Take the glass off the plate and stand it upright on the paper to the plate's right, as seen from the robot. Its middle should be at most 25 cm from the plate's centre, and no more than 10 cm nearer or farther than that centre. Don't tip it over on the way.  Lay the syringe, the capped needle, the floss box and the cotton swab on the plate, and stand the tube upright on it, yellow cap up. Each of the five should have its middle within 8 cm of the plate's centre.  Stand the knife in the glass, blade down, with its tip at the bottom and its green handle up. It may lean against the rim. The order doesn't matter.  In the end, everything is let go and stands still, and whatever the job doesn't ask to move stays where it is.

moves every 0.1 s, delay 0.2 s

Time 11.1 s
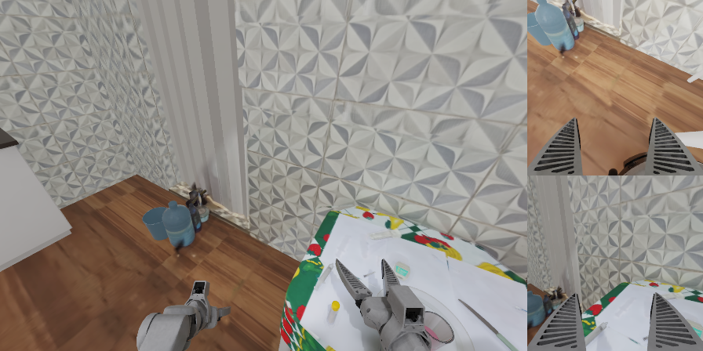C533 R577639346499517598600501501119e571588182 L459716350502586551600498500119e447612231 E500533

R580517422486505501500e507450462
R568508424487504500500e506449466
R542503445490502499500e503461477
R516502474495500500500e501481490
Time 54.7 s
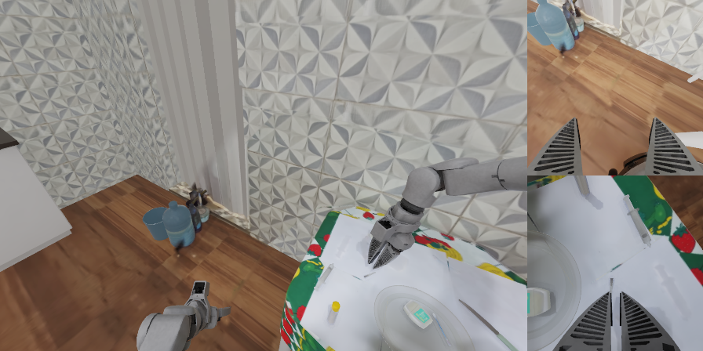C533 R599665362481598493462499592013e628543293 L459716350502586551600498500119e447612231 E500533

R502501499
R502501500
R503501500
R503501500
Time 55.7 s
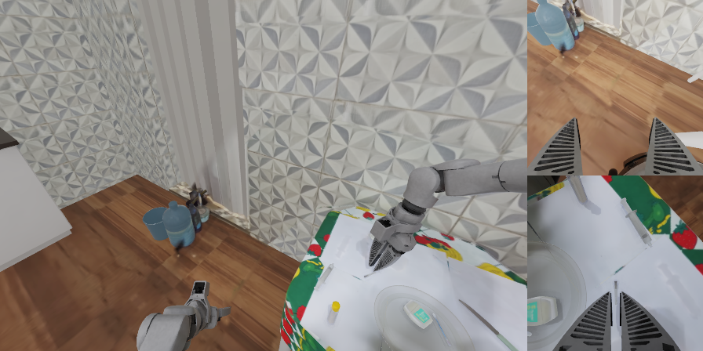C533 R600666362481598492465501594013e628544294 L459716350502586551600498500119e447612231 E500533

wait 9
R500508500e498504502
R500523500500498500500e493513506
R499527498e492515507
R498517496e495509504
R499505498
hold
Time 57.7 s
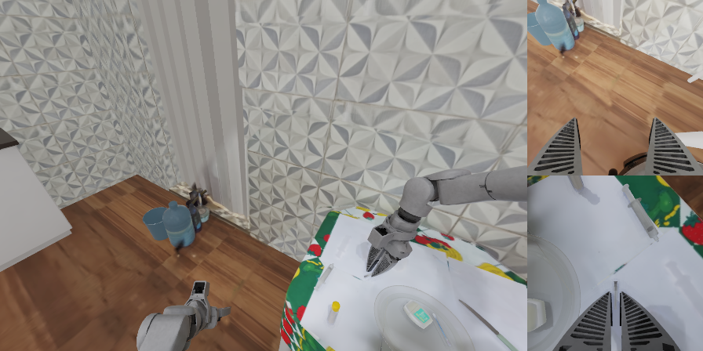C533 R600673362481598492464501593013e626547295 L459716350502586551600498500119e447612231 E500533

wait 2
R499501499
R499502499
R499503500
R501503500
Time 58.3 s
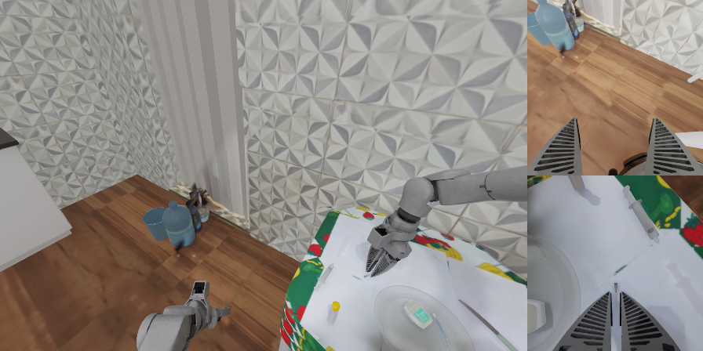C533 R599674361481598492464501593013e626548295 L459716350502586551600498500119e447612231 E500533

R501502501
hold
R500501501500500501486
R500500501500500501486
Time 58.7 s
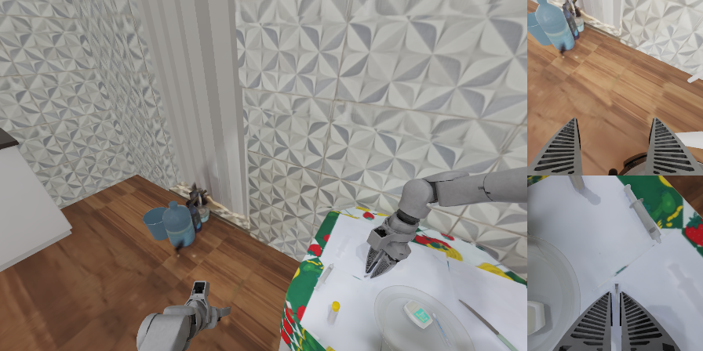C533 R599675361481598492463501593008e626548295 L459716350502586551600498500119e447612231 E500533

hold
hold
hold
R500494500
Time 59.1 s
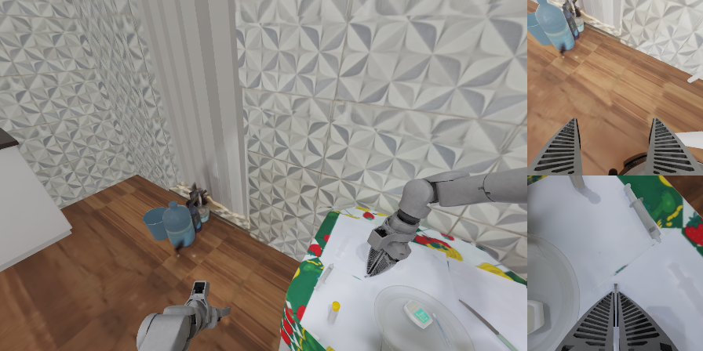C533 R599675361480598492463501593004e626548295 L459716350502586551600498500119e447612231 E500533

R500488500
R501484501
R503484502
R504484502
R504484501
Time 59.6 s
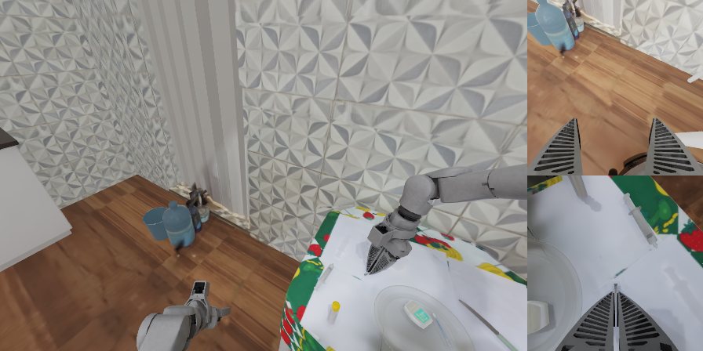C533 R598669361480598491463501593004e627545294 L459716350502586551600498500119e447612231 E500533

R503490501
R503496501
R504500500
R504500500
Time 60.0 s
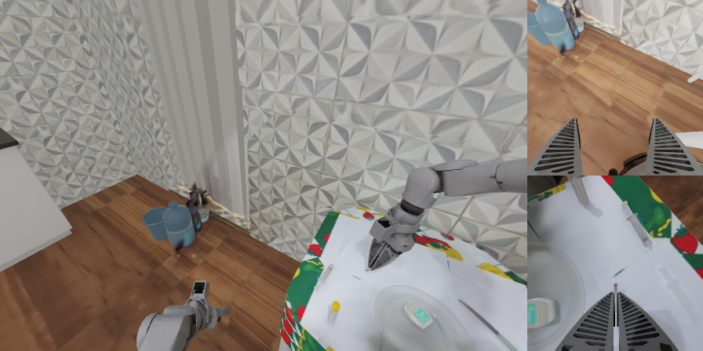C533 R598666361480598492463500593004e628544294 L459716350502586551600498500119e447612231 E500533

R504500500
R504500500
R503500500
hold
R502500499501498499497e502498498
R505500495502494498497e504496496
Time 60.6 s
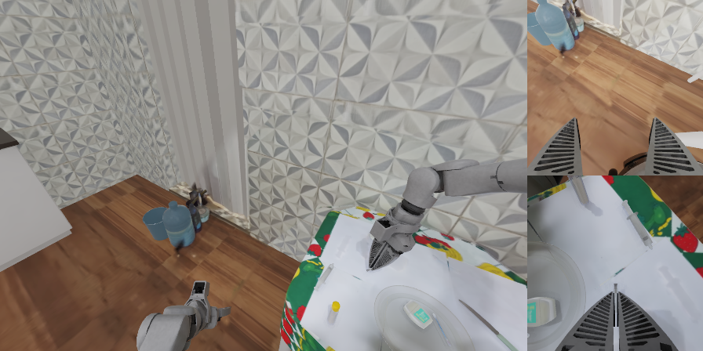C533 R599666361480598492463501593004e628543293 L459716350502586551600498500119e447612231 E500533

R508498491503488498497e506493492
R510496484504481498497e508490489
R509495478504476498497e510488486
R507494471503472499497e511487483
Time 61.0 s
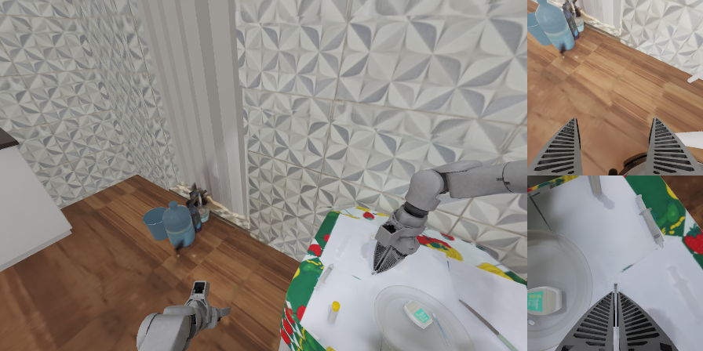C533 R604666356487599492446499584004e631541290 L459716350502586551600498500119e447612231 E500533

R506494463502470499497e512487481
R504495455501469500497e512488478
R502494451499469502497e511490478
R501495448497471502497e509492479
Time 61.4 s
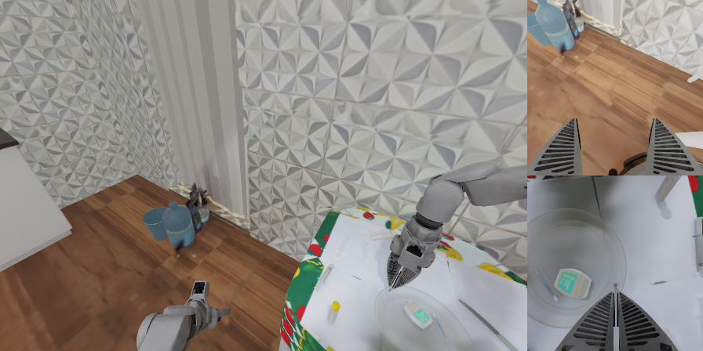C533 R608665342493599490419500558004e635537284 L459716350502586551600498500119e447612231 E500533

R502495448496473502497e508494480
R501495453496476502497e507495481
R501496459497480502497e505497484
R500497469497485502497e504498487
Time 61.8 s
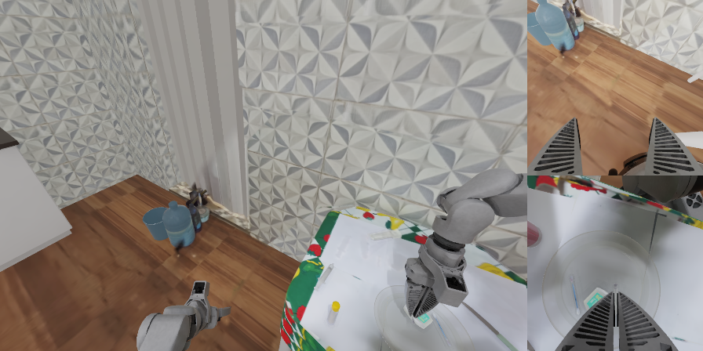C533 R611665322497598483403501524004e638534276 L459716350502586551600498500119e447612231 E500533

R499496483498490501497e502499493
R499498492499495501497e501499497
R498499497
R499499498
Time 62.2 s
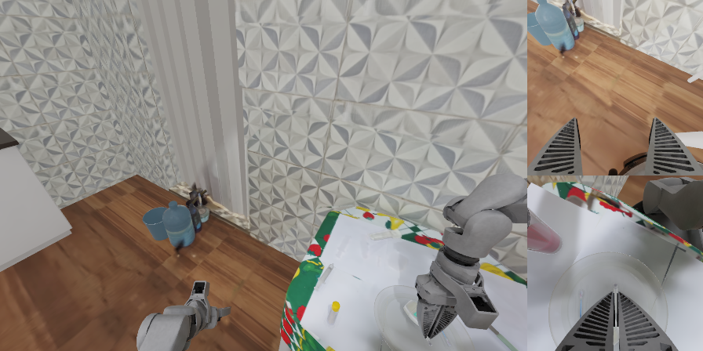C533 R611664314499598480400501510004e639534273 L459716350502586551600498500119e447612231 E500533

R499499498
R499500498
R499500497
R500500498
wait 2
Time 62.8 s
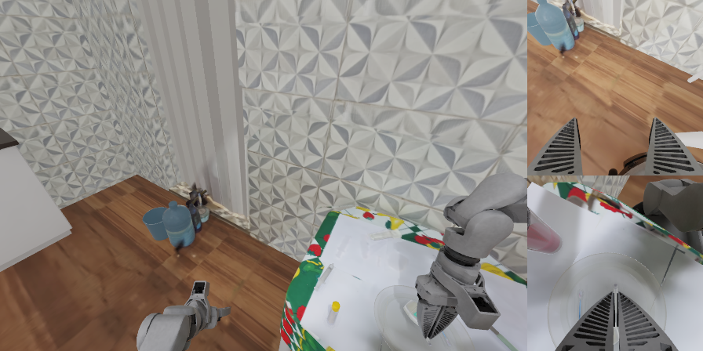C533 R611664313498598480400500509004e639534273 L459716350502586551600498500119e447612231 E500533

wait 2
R500507500e499501503
R501521501e497503511
R501525502e496504514
R501515500e497503508
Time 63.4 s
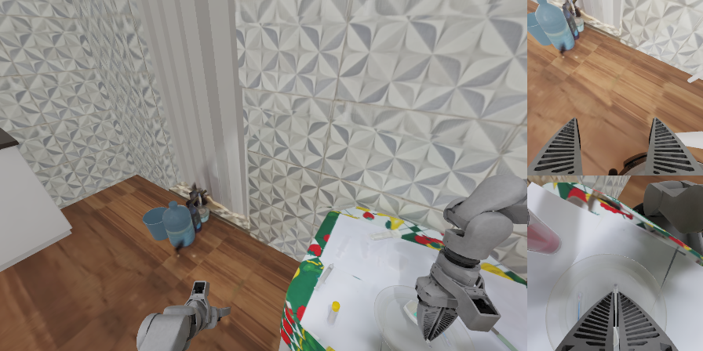C533 R611667313498598479400499509004e639534274 L459716350502586551600498500119e447612231 E500533

R500505501
R500501502
R500501503
R500501503
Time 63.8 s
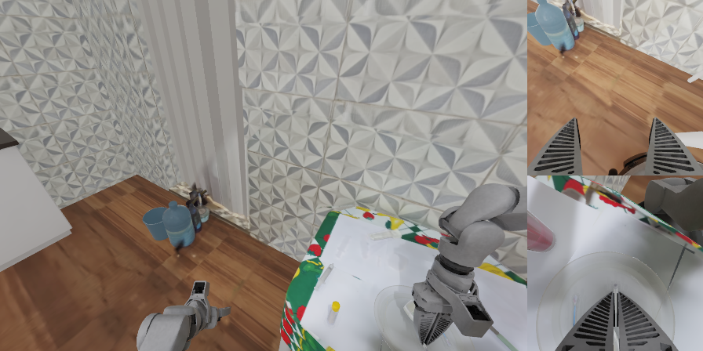C533 R611671312498598479400500508004e638535276 L459716350502586551600498500119e447612231 E500533

R500501503
hold
hold
hold
hold
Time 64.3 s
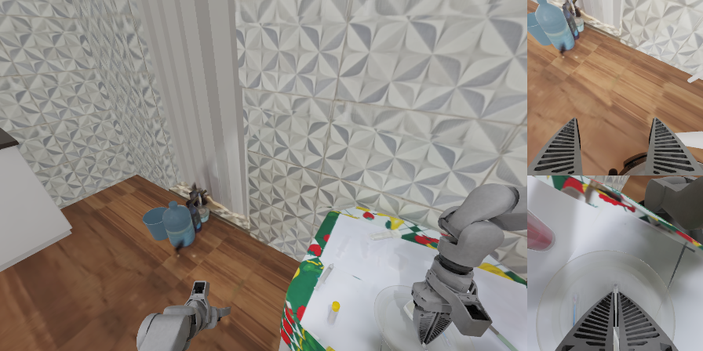C533 R611671313498598479400500509004e638535277 L459716350502586551600498500119e447612231 E500533

R500501500
R500503500
R500503500
R500503500
hold
R501502500
R500501500500501500514
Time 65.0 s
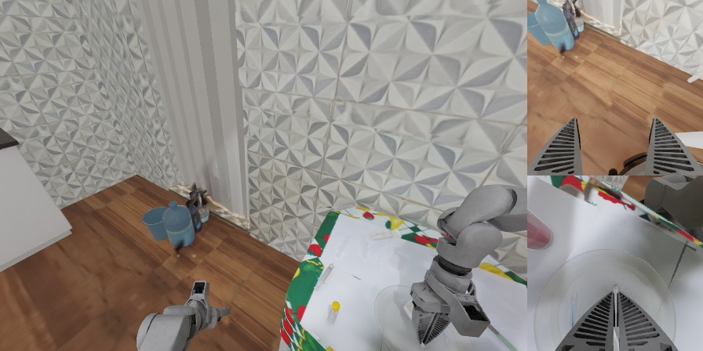C533 R611672313498598479400500509004e638535277 L459716350502586551600498500119e447612231 E500533

R500500500500501500513
R500500499500500500511
hold
hold
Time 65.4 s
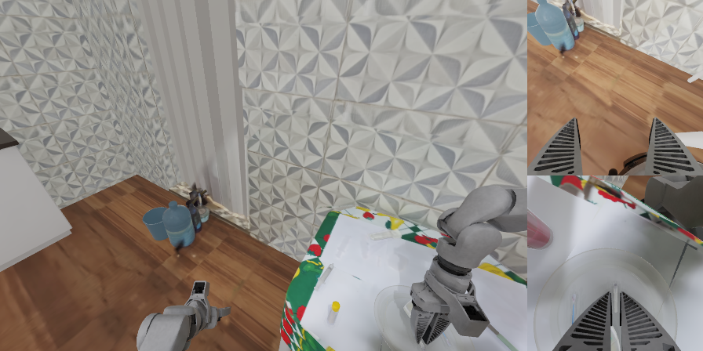C533 R611672313498598480400500509015e638535277 L459716350502586551600498500119e447612231 E500533

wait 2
R500494500
R500488500
R499484499500500501517
R498484499500500501517
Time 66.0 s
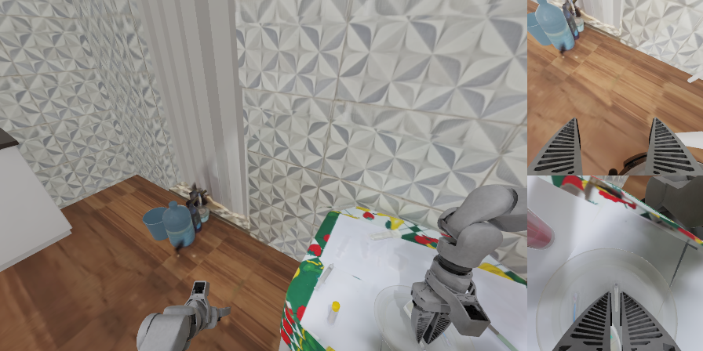C533 R612670314499598480400500509018e638534276 L459716350502586551600498500119e447612231 E500533

R498484500500500500510
R498484500
R498490499
R498496499
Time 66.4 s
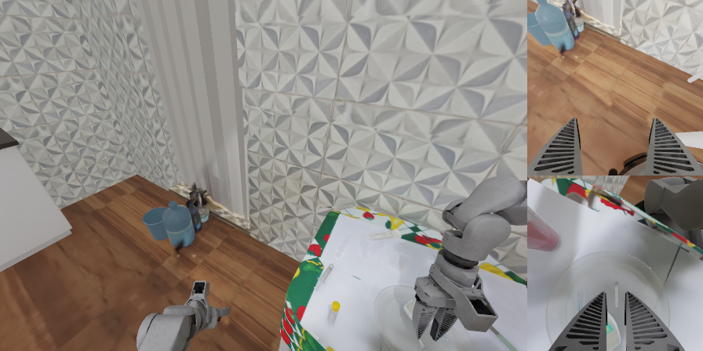C533 R612664314499598480400501509031e639533274 L459716350502586551600498500119e447612231 E500533

R499499498
R499499498
R499499498
hold
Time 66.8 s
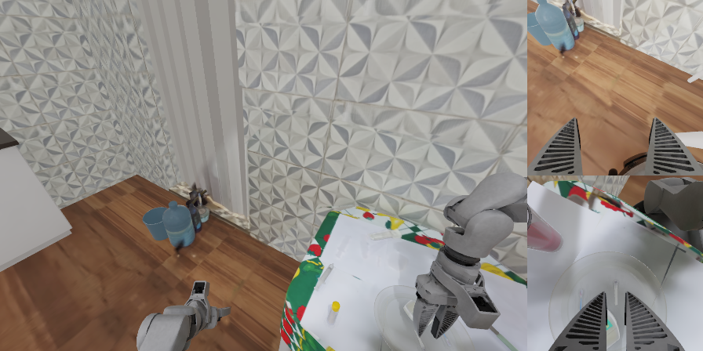C533 R611663314499598480400501509031e639533273 L459716350502586551600498500119e447612231 E500533

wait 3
R500499503500501500500e499499503
R498499514501504499500e497498509
R496498529502507498500e494497517
R493499542504510497500e491497525
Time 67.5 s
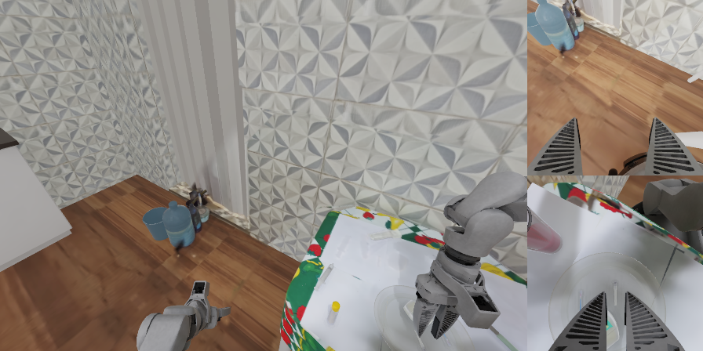C533 R610662317498598481401500513031e638532276 L459716350502586551600498500119e447612231 E500533

R488500550504512496500e487498531
R480500557504514496500e483500536
R471503557504516497500e478504539
R462505554503516498500e475507539
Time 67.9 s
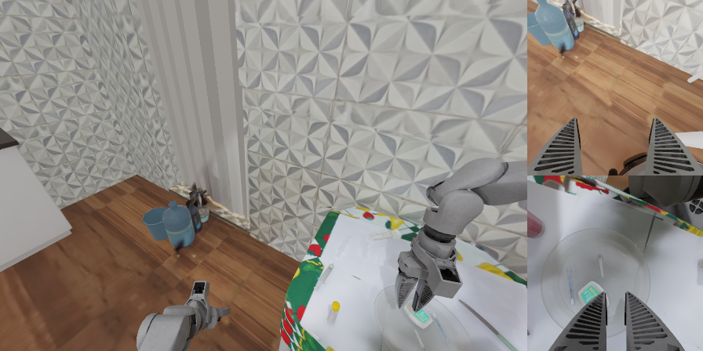C533 R604661335498599486404502529031e633532286 L459716350502586551600498500119e447612231 E500533

R452507549501516500500e471512539
R445509539499516501500e469516537
R442511528497515502500e469517532
R443510519496514502500e470518526
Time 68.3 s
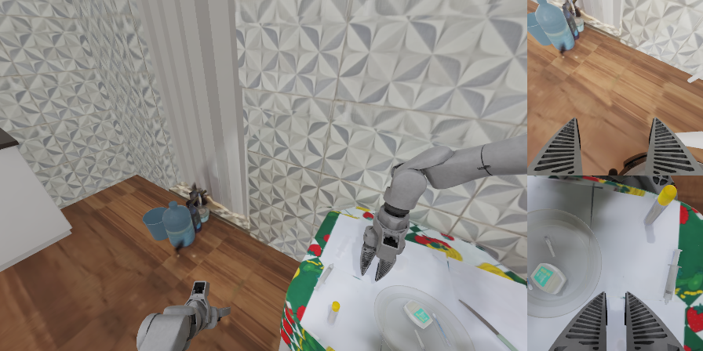C533 R584661356494599489414500551031e623535300 L459716350502586551600498500119e447612231 E500533

R449510511496512502500e474517520
R460509504496509502500e480514514
R475506501497505501500e487509508
R490504500e494504504
